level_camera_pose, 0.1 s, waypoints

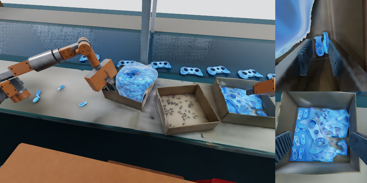R 561 449 388, 10 84 53, 99 -4 -12, 88. L -148 557 500, 28 96 -8, -52 8 -85, 25. Base. Head 11 49. Camera 606, 0 75 66, 100 0 0
R640612347510584553599496488088 L463639375528596492448508415025 B500500500 E500500

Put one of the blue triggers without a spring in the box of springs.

R640612347510584553599496487088 L459614381528596492448508415024 E499499
